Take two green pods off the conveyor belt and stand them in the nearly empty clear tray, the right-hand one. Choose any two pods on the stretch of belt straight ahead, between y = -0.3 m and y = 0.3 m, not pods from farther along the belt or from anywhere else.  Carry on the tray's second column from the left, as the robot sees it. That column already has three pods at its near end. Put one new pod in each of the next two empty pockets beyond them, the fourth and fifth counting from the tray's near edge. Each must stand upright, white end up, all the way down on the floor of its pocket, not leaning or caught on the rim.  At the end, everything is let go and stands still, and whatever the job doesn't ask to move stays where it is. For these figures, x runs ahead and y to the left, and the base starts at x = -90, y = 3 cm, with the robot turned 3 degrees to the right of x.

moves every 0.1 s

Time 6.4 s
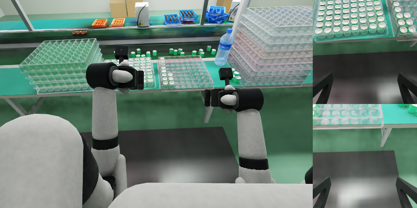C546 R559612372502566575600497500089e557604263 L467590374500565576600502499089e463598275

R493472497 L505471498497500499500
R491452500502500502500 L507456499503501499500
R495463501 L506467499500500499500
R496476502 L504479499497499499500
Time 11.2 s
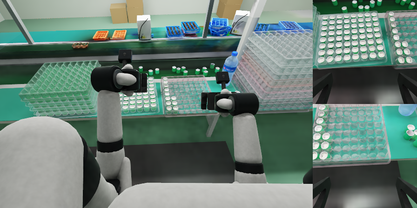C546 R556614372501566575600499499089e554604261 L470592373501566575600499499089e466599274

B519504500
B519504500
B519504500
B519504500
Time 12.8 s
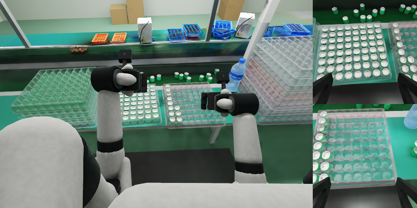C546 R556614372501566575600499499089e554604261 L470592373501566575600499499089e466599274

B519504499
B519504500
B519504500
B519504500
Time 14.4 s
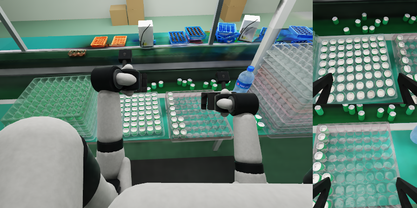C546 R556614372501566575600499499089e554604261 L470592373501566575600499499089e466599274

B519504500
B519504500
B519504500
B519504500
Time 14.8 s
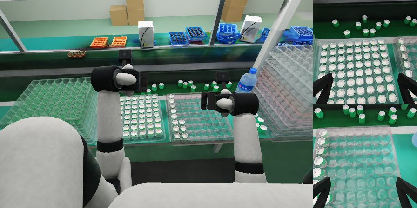C546 R556614372501566575600499499089e554604261 L470592373501566575600499499089e466599274

B519504500
B519504500
B519504500
B519504500
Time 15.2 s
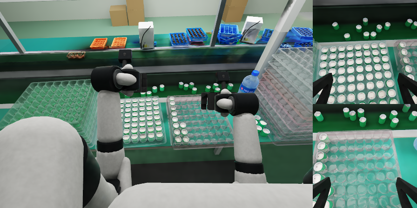C546 R556614372501566575600499499089e554604261 L470592373501566575600499499089e466599274

B518504500
B519504500
B519504500
B519504500
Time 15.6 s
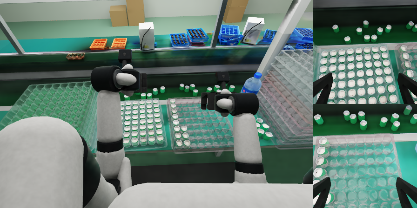C546 R556614372501566575600499499089e554604261 L470592373501566575600499499089e466599274

B519504500
B519504500
B519503500
B519503500
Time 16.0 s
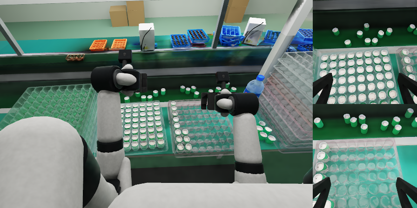C546 R556614372501566575600499499089e554604261 L470592373501566575600499499089e466599274

B519504500
B519504500
B519504500
B519504500
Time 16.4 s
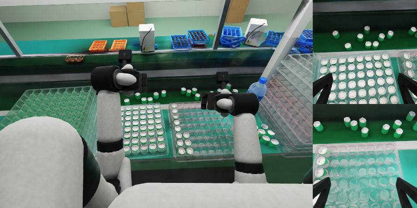C546 R556614372501566575600499499089e554604261 L470592373501566575600499499089e466599274

B519504500
B519504500
B519504500
B519504500
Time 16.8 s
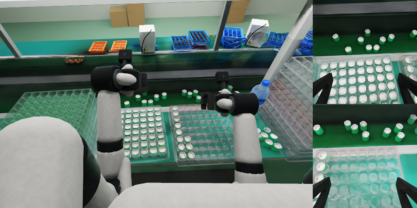C546 R556614372501566575600499499089e554604261 L470592373501566575600499499089e466599274

B519504500
B519504500
B519504500
B519504500
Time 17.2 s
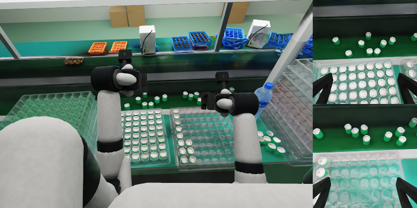C546 R556614372501566575600499499089e554604261 L470592373501566575600499499089e466599274

B519504500
B519504500
B519504500
B519504500
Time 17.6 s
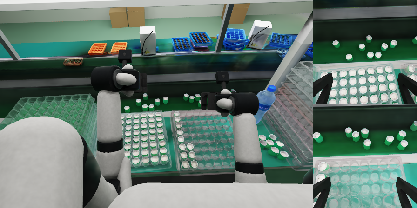C546 R556614372501566575600499499089e554604261 L470592373501566575600499499089e466599274

B519504500
B519504500
B519504500
B519504500
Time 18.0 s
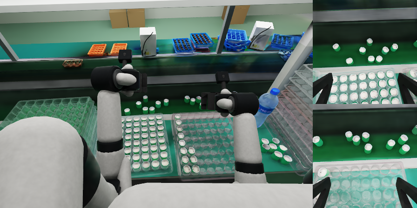C546 R556614372501566575600499499089e554604261 L470592373501566575600499499089e466599274

B519504500
B519504500
B519504500
B519504500
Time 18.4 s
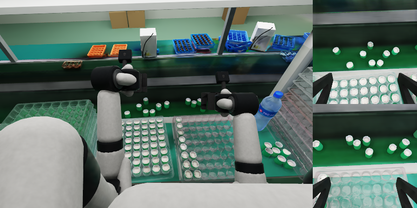C546 R556614372501566575600499499089e554604261 L470592373501566575600499499089e466599274

B519504500
B519504500
B519504500
B519504500
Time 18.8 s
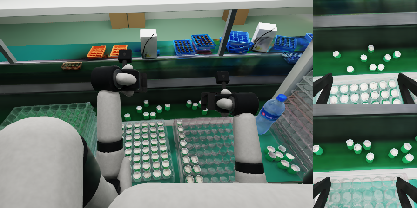C546 R556614372501566575600499499089e554604260 L470592373501566575600499499089e466599273

B514503500
B509502500
hold
hold
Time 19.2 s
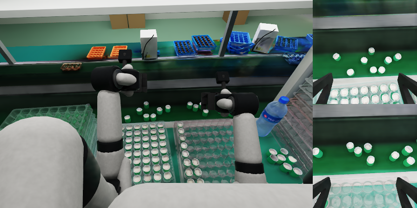C546 R556614372501566575600499499089e554604261 L470592373501566575600499499089e466599274

hold
hold
R503509507498502501460
R505519514497503501460
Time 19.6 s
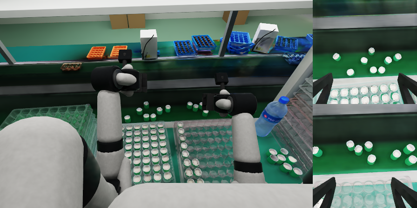C546 R556618373501568573600500499065e554604262 L470592373501566575600499499089e466599274

R508524520496505501467
R508522523496505500488
R509523525496505500500
R508514518498504499500
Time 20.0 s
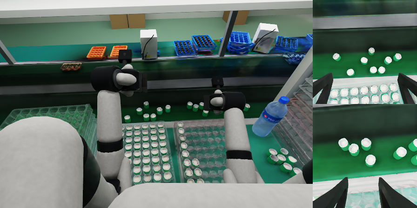C546 R558630381503573569600501494041e551601269 L470592373501566575600499499089e466599274

R508514517497505499500
R508519521497505500500
R510524524496505500500
R508515517497504499500e488487520
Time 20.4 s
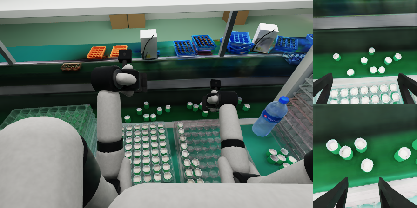C546 R560639387506576564599501489041e549598276 L470592373501566575600499499089e466599274

R505512515498504499500e487486519
R501514515498503501500
R502518512497503501500
R506512510498503500500
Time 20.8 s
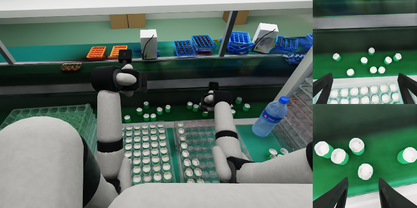C546 R562647391509579560599501484041e545593283 L470592373501566575600499499089e466599274

R504507510499503499500
R504505508
R503503506500502499500
R505503504e494492507
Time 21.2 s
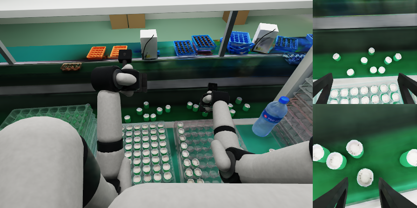C546 R563651394511580559598500482041e545589288 L470592373501566575600499499089e466599274

R504503503e494493506
R499503504
R499504504
R502503503
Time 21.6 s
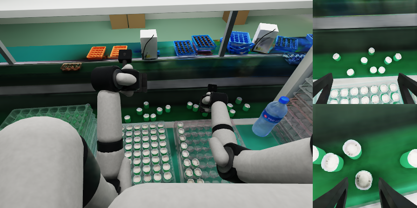C546 R563653395511580559598500481041e544588289 L470592373501566575600499499089e466599274

R502500502
R502498502
R502497501
R502498501
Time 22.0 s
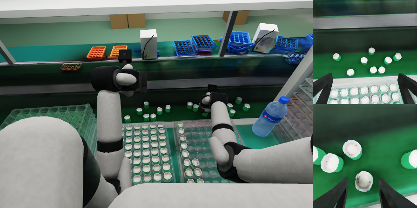C546 R563654395511580559598500481041e544587290 L470592373501566575600499499089e466599274

R502498501
R502497501
R502498500
R501498500
R501498501
R501498501
R500498501
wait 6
R500503500
R500507501
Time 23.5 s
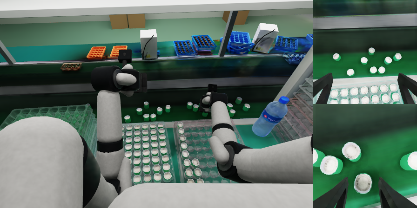C546 R563654396511580559598500481041e544587290 L470592373501566575600499499089e466599274

R500509500
R501508499
R502507500
R503507500
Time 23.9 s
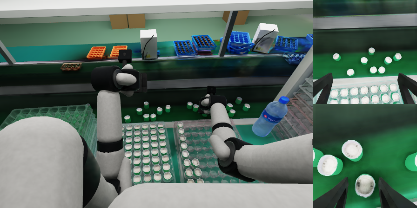C546 R563657396511580560598501482041e545586292 L470592373501566575600499499089e466599274

R502506499
R503503499
R504501499
R504501498
